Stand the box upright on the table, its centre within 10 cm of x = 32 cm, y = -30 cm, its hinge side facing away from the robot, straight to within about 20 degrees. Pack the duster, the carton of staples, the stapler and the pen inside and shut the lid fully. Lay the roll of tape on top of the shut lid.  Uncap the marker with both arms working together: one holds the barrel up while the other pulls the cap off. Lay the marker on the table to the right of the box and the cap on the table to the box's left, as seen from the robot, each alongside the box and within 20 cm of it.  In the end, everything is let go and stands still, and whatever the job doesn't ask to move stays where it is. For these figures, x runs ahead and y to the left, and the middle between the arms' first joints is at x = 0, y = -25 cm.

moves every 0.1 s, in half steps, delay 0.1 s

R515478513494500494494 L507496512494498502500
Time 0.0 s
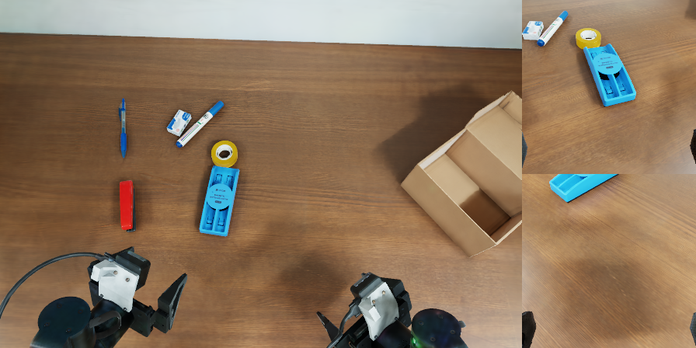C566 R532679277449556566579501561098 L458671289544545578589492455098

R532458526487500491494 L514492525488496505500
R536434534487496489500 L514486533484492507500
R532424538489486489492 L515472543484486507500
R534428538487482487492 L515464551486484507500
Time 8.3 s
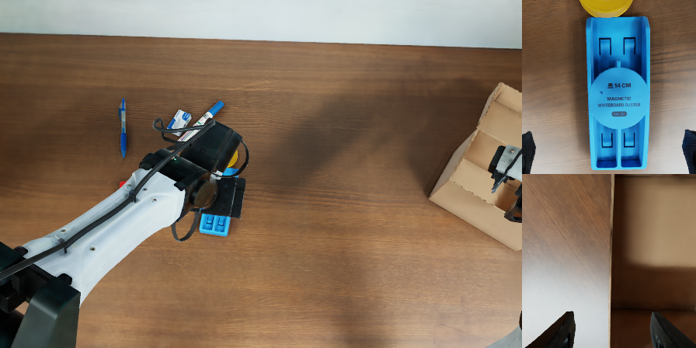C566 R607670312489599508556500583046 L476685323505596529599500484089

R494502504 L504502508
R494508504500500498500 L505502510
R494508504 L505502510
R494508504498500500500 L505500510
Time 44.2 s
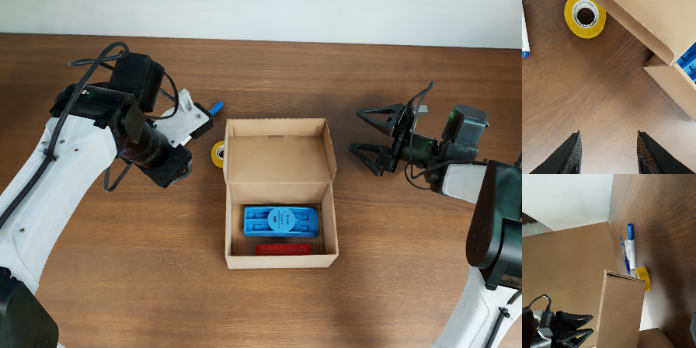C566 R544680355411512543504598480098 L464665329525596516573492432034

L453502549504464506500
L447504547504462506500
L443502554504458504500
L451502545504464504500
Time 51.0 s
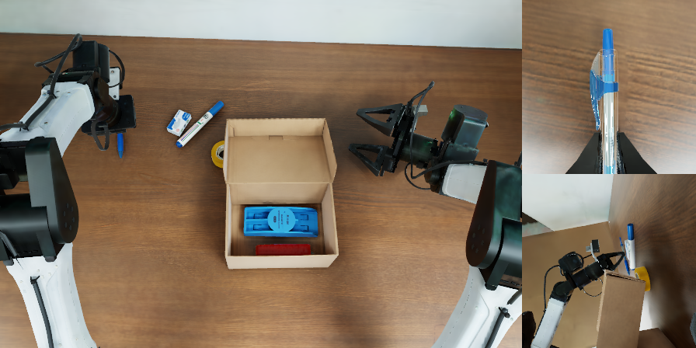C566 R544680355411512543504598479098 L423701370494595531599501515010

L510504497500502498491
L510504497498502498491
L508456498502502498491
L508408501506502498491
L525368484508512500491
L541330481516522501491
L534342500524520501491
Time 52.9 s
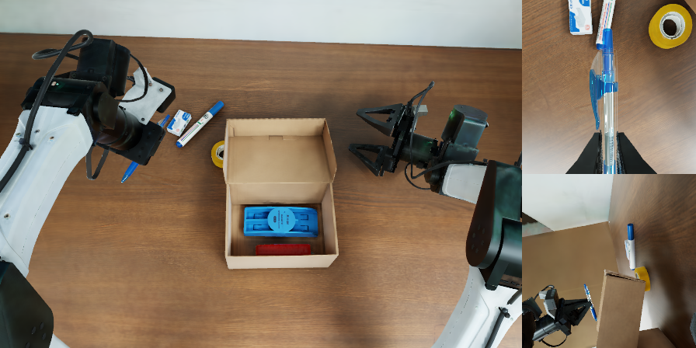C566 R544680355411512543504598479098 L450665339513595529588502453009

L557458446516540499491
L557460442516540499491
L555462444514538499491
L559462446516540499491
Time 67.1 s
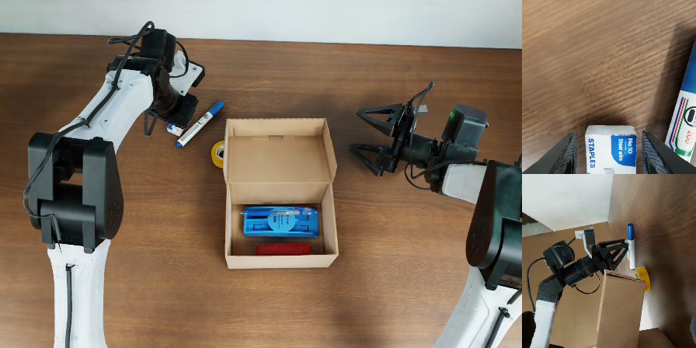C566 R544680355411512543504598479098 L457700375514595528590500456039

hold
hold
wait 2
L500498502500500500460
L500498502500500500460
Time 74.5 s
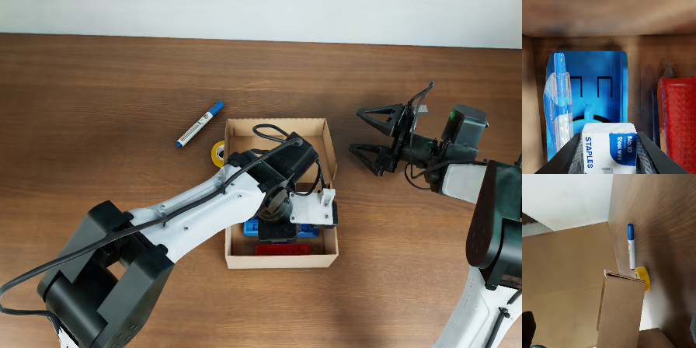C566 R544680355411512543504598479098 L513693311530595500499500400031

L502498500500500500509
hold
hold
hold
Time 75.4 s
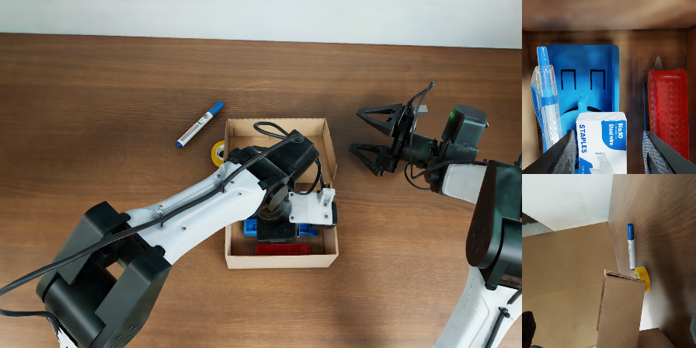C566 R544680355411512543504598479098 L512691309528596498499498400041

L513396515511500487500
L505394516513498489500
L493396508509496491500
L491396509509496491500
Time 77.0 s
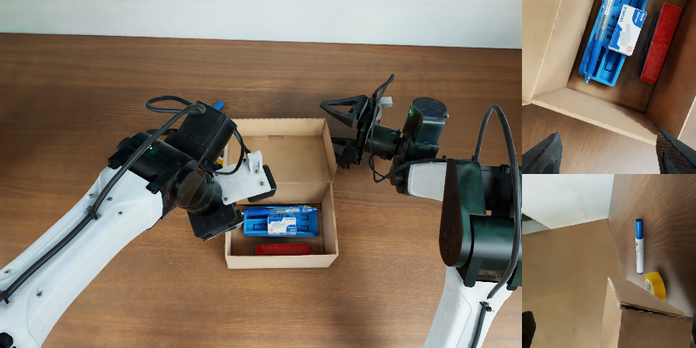C566 R528677359410513542504598479098 L484665309530595511537498407058

R492414502543500483500 L433486518506460502506
R489442483543496479500 L430490526506456502506
R486454475543496477500 L431492548506452502508
R486454473547494477500 L440490566506452500505
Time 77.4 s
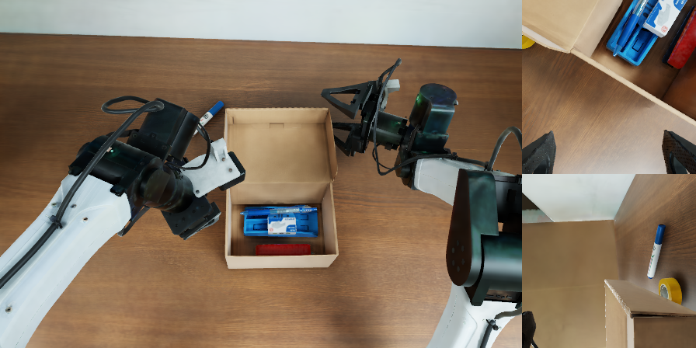C566 R527667359411513543511599494098 L474665312528595517555499416066

R489456481543496479500 L460490561506462500500
R489452477545494479500 L466492568506462500505
R486450471549494477500 L467492576506460502505
R486446465555492475500 L461492585506456502506
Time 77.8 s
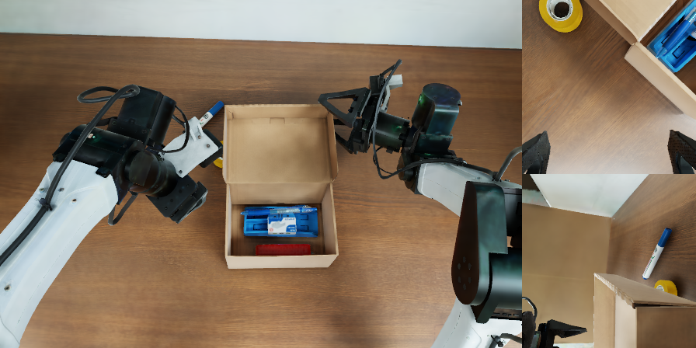C566 R526664356411513543519598510098 L468666319525594521568499427071

R486446461557492474500 L459494587506456502500
R485448459559492474500 L459494585508454501506
R485454455557492474500 L459492587508454501505
R487458453557492474500 L463492578506458502506
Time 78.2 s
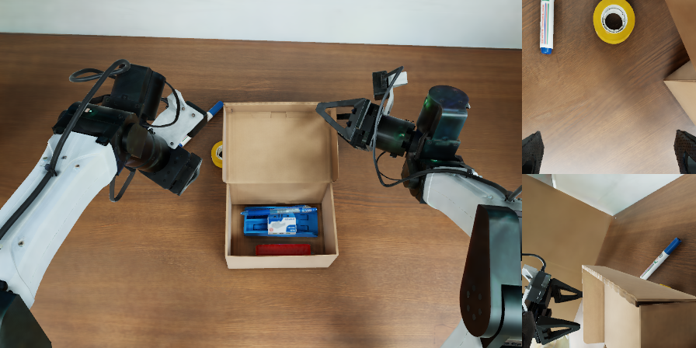C566 R525656350411513543531588537098 L462668332520594527583499444080

R487462449557490474500 L463492574506460502500
R487466447554490473500 L473492546506470502500
R487470445554490473500 L479492521504480502500
R488472441559490474500 L487488511504488502500
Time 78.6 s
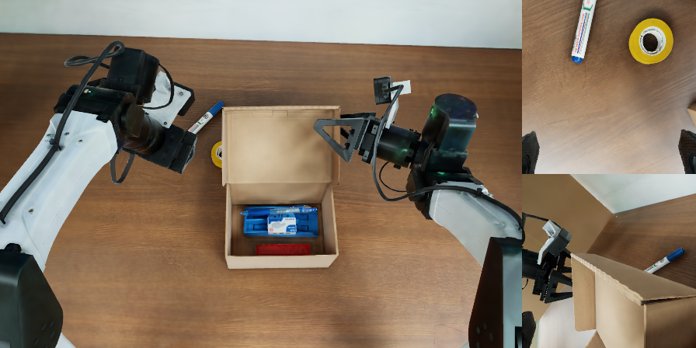C566 R524651342411514543539572557098 L459669340516594529590498457084

R488476441559490474500 L489488511504490504500
R488482439557490474500 L489488511504492504500
R490486438557490474500 L489486511506492504500
R492492438554490473500 L489486509506494504500
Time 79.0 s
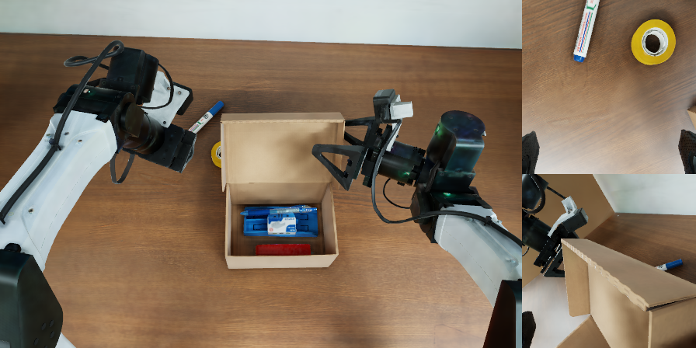C566 R523649334411513543544549575098 L458669340516594529591498459084

R496498438552492473500 L489488509504494504500
R498506438552492469500 L511486519506494502500
R498512440550492465500 L534486530508496500500
R500516432542492461500 L550492529506498500500
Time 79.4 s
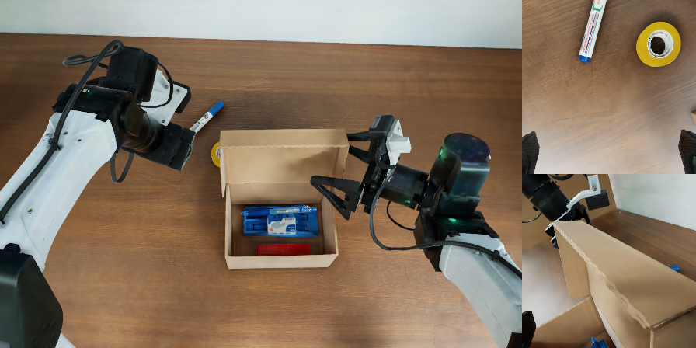C566 R523649324411516542545525586098 L458668342514594531592499461084

R501520424534492460500 L559504520
R500514438530494466500 L549506511
R500518442522494467500 L545504511
R500532436510496467500 L545502511
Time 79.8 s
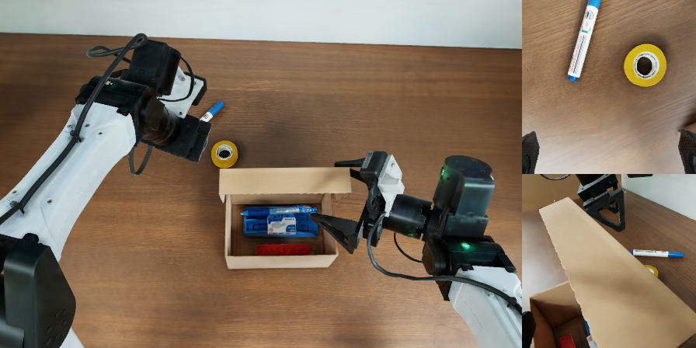C566 R523652312413527541545510589098 L464668345514594532592500462084

R498534434506496468500 L547504509
R498540436504498468500 L551510509
R498550438500498466500 L555514511
R500556442496500468500 L553516513
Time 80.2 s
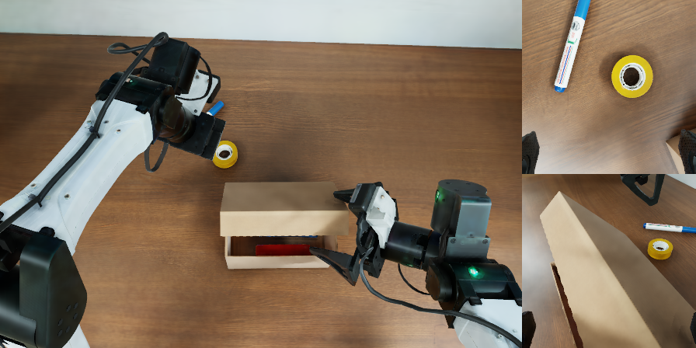C566 R522657300417541538544505590098 L471669346514594532592500462084

R501562452501500476500 L542530505
R502566462501500482500 L530540502500500500500
R500564466499500488500 L522548493
R498550474501502492500 L515558481490500505500
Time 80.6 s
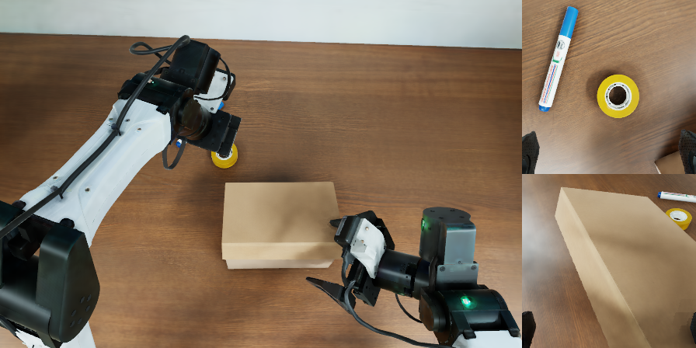C566 R522666292422550537543502590098 L476671349515592536593500462084

R499540482 L511550477488502505500
R497536488 L511536481492502504500
R497534490 L509524483494502502500
R497532490494502498500 L509524483494504502500
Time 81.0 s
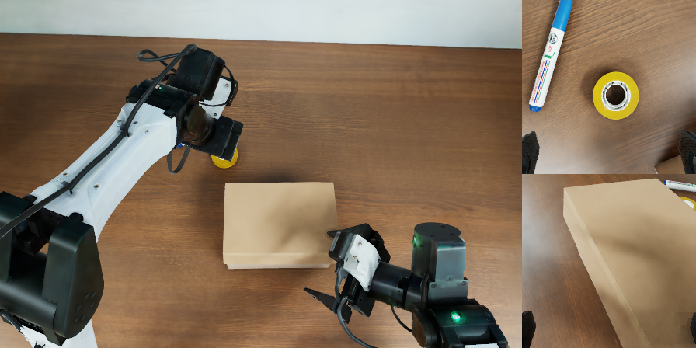C566 R521672289423551538543497590098 L477675348514593534593499463084

R498528492492502499500 L509522483494504502500
R498528492494502500500 L507522484494504502500
R498528492 L507518488496504502500
R499526490492500500500 L504514494
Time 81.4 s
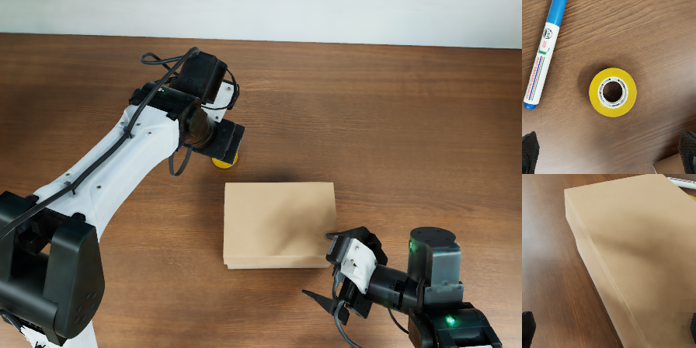C566 R521674289423551539543496590098 L477676347514593533593499462084

R497518490492500500500 L502508496
R497516488490500501500 L500504498
R497516488490500501500
R497516488490500501500
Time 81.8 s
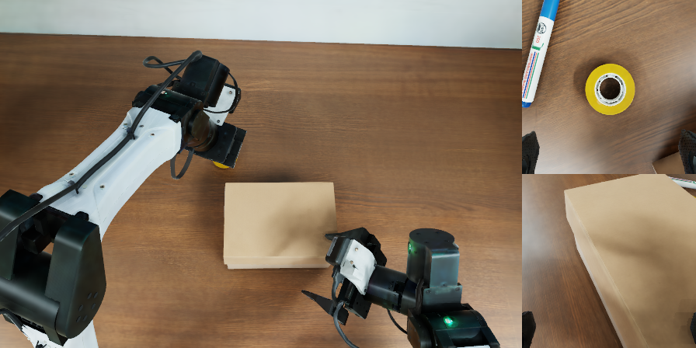C566 R521675289423551539543496590098 L478678346514594532592499462084

R497516488490500501500
R497516488490500501500
R497516488492500500500
R497516488492500500500
R497516488492500500500
R499516490492500500500
R499516490492500500500
R506488496494502502500 L502530504496500502500
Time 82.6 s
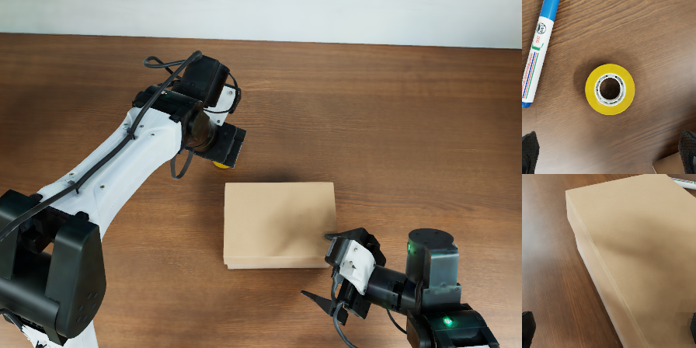C566 R521675289423551539543495590098 L478678346514594532592499462084

R512460499498504502500 L504558508494500502500
R514440505502506502500 L504574508492500504500
R527430516500508504490 L504582508492500504500
R540424524498510506490 L507576516
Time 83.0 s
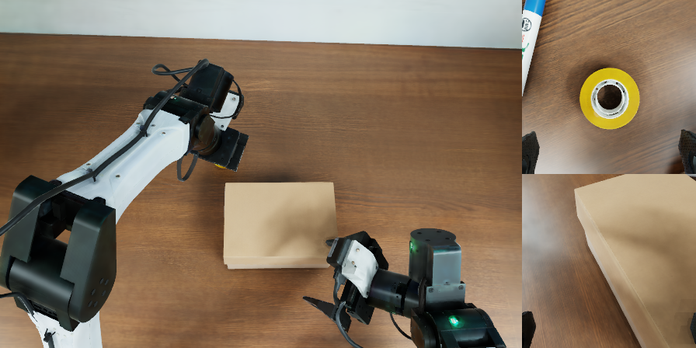C566 R522673286424554535544505590096 L479687348513595530592500462084

R540418530502508508495 L507570518
R540420532509506509494 L505554514500500500500
R538426530513504509495 L503534512
R536430528514502507500 L503518512504500498500
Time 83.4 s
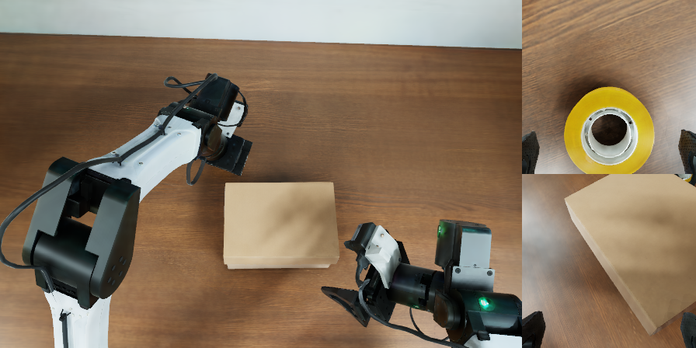C566 R528667287425557534551519584085 L480698351513595529592500461084

R530436526516500505500 L503512514
R524444527520500503500 L500512508
R521450523520500503500 L498510504
R521456517516502505500 L498504504
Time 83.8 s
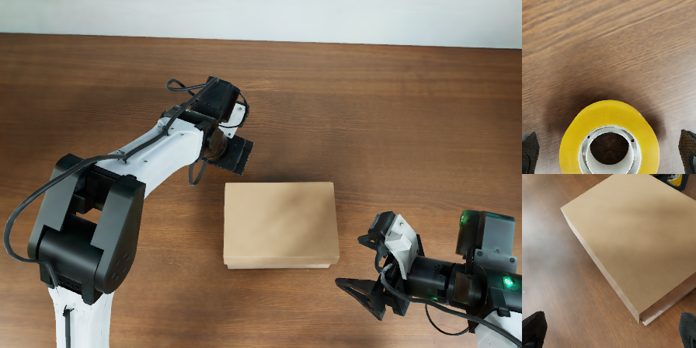C566 R532664288424556533553524581084 L481700352513594531592500461084

R523456517516502505500 L498498504
R523456519516502503500 L498498504
R519458519518502501500 L500498504
R509460521522498499500 L500498504
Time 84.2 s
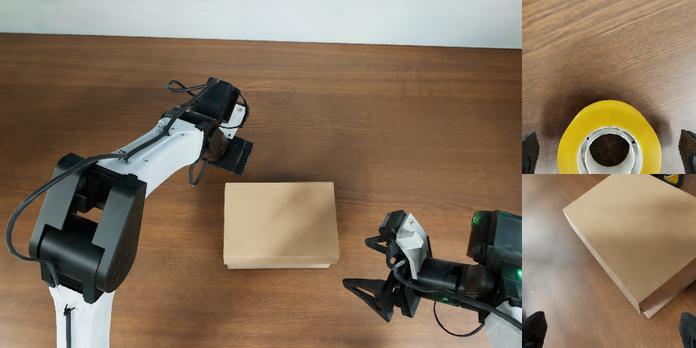C566 R535662287423555532554529579084 L481700352513594531592500461084

R503464520524494499500 L498498504
R501464520522494499500 L498498504
R503464518522496499500 L500498504
R505464520520498501500 L500498504
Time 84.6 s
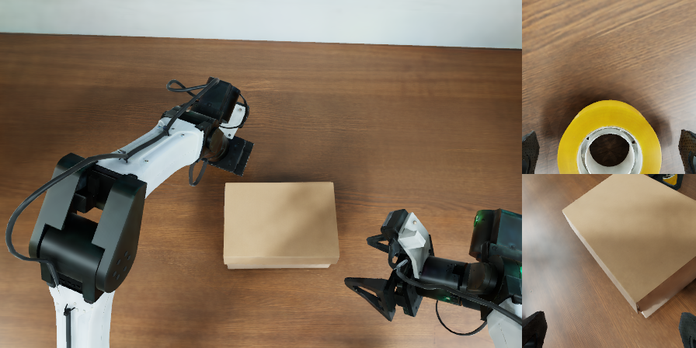C566 R535662287423555533554528579084 L481701352513594531592500461084

R505466518520498501500 L500498504
R503466518520498501500 L500496504
R503466518520498499500 L500496504
R503472514516498499500 L500496504
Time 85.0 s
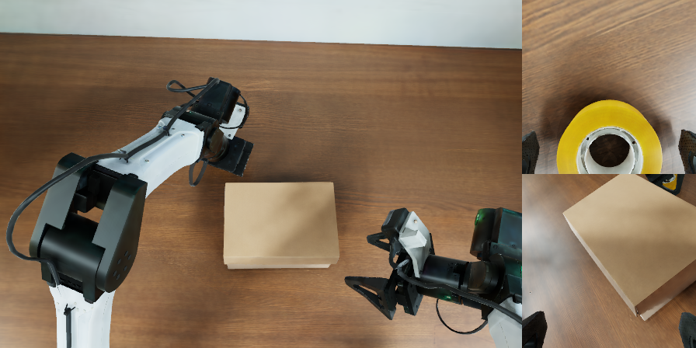C566 R535660288423554533553526580084 L481701352513594531592500461084

R502480508512498499500 L500496504
R502490504508500500500 L502496504
R502496502 L502496504
L502496504
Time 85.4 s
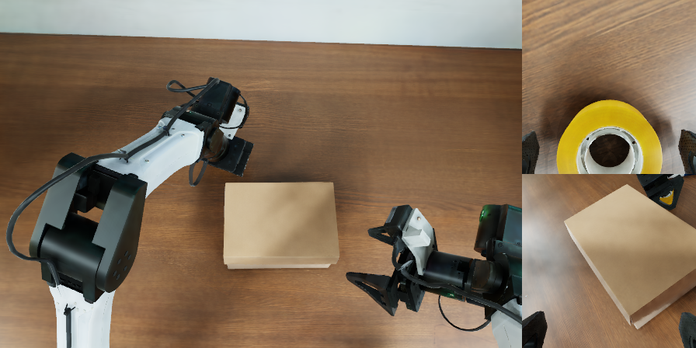C566 R535657289422552535552521583084 L481701352513594531592500461084

L500496504
L500496502
hold
hold
hold
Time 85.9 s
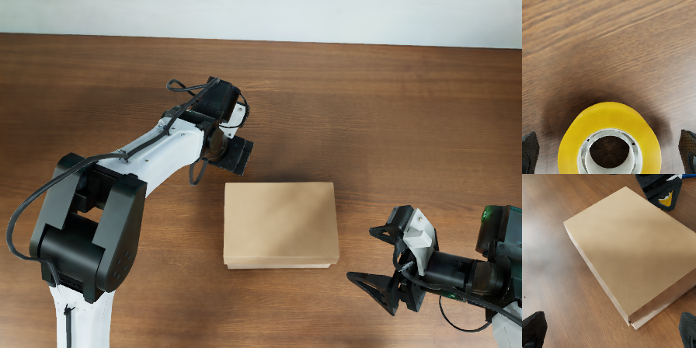C566 R535657289423552536552520583084 L481700353513594531592500461084

hold
L500498500502500500460
L500498500502500500460
L500500500500498500460
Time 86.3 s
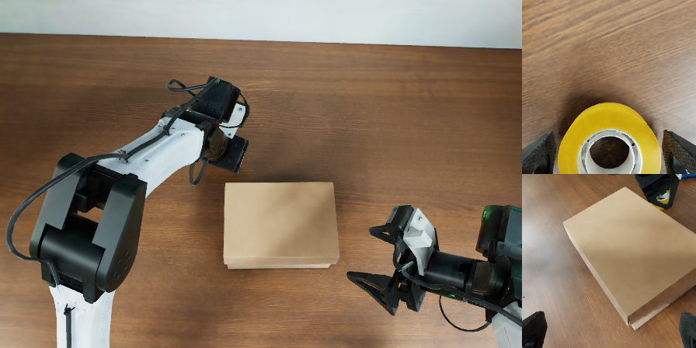C566 R535657289423552536552520583084 L481700353513594531592500461064

L498500498500498500460
L500500498500500500460
L500500498500500500460
R502502498492504504494 L504470496
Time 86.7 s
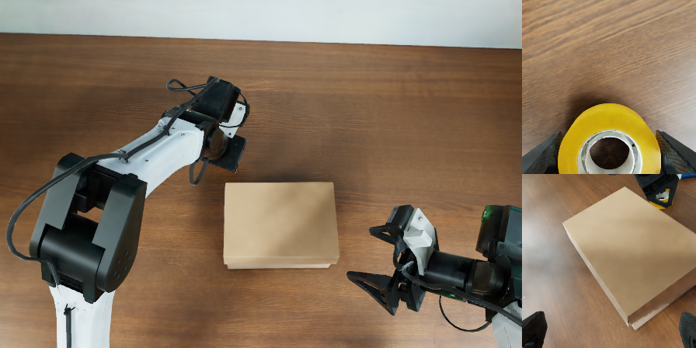C566 R535657289423552536553521583084 L481700353514594532592500461055

R504500500489508511494 L506440496504500498490
R506498498485510515500 L510412499508500498490
R502498498487506513500 L513414509512500495490
R500498498487508517500 L519394511514498493490
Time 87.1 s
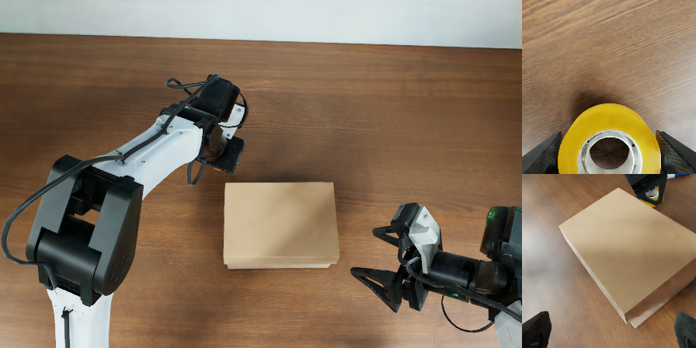C566 R537657290423551538556525579078 L480697351512595529592500461055

R502496500485510519500 L518390501512498495490
R502496498481514523500 L520380495512498495490
R500498496483510521500 L520394501514500495490
R500498496481510523493 L518392499514498495490
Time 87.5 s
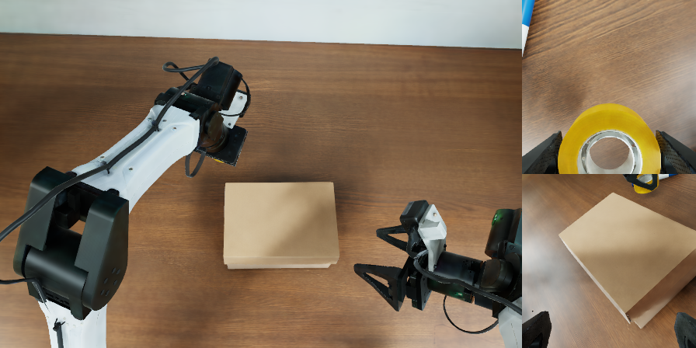C566 R538657290422548540558533574078 L482685350513595530592499461055

R500498498481512523493 L515394491510498495490
R502500498480514525500 L515384487510498495490
R500498496483510521500 L516398495514498495490
R500498498483512523500 L523410477514498495490
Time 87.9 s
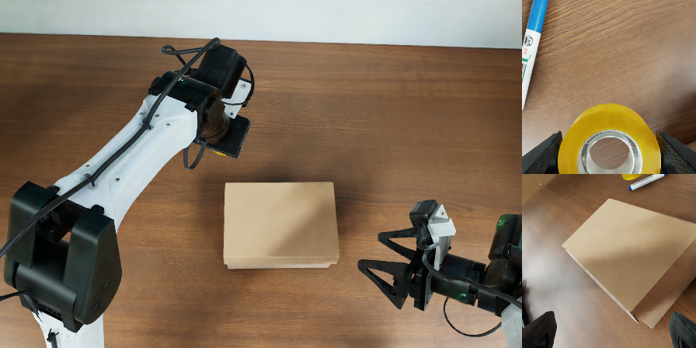C566 R539657290420544542560545567072 L483674348513594530592499461055

R500498498482512525500 L527426450508498498490
R502498498478516527500 L532432430
R504496500478516527493 L537448424504498496490
R504496502480516529493 L537470420504496498490
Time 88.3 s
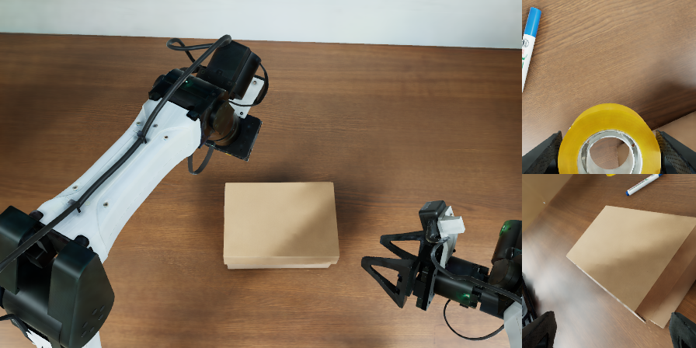C566 R540657290420540544560554559072 L488665343515594532592499460055

R504496504480516527500 L537490420
R502490502484516527500 L537498420500494500490
R504484502486518525500 L537496422502492498490
R504480502487518523500 L535492422504492496490
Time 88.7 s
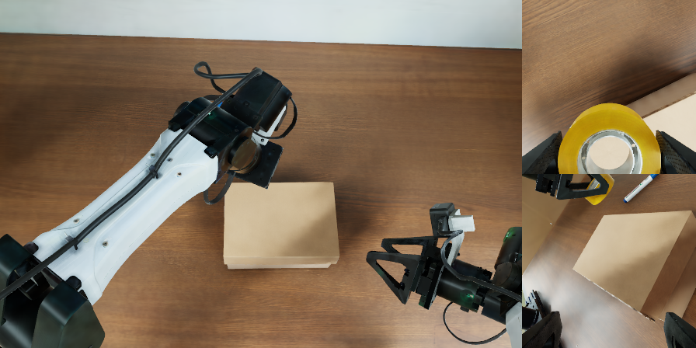C566 R542657291420534549557568546065 L497663328516594532591499458055

R504482502486518525493 L535496424504492496490
R506486502484516527493 L535500424502492498490
R506488502482516527500 L531506426502492498490
R506488504482516527500 L519532449500492502490
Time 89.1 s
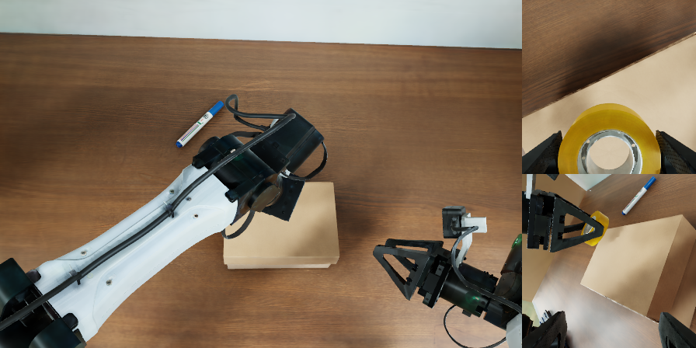C566 R543655291422530555554576536058 L505664316517593532591498458055

R504490504482516527500 L504548472500492502490
R504490504484514525500 L493556486498492506490
R502492502483512523500 L491556489497494508490
R500494500489508517500 L493542488499496508490
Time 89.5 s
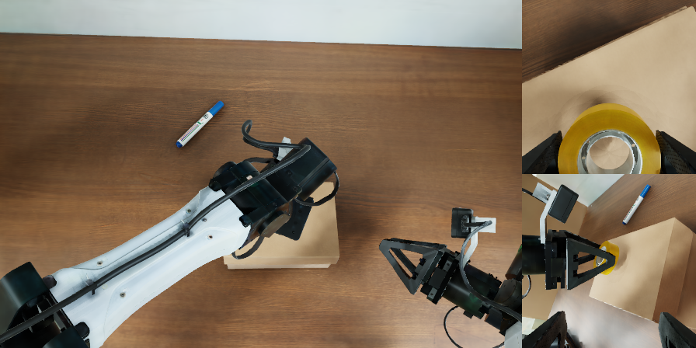C566 R545654292424526559549583527058 L507669312517593532592497460055

R504492500485512521493 L493532490498498506490
R508490503482516527493 L491522491498498506490
R512486507480518531493 L494518492498498506490
R510482505478518531500 L492518493498498506490
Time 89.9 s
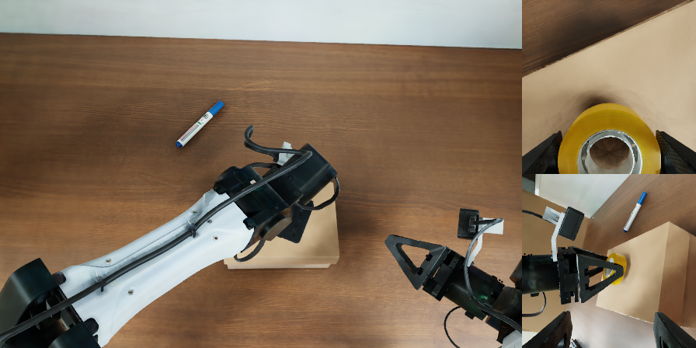C566 R547653293427523564544588518051 L508672311516593532592497461055

R508482503480514527500 L494518492498498506490
R504486504483512523500 L494516492
R506490506485510521500 L496510494
R506492506483510523500 L498504498
